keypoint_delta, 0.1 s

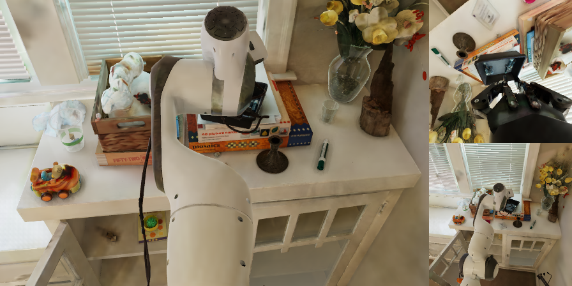R 23 545 743, 1 81 59, -94 -19 28, 26. Camera 1170, 0 71 71, 100 0 0

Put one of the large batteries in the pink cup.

R489502508494503501485498500
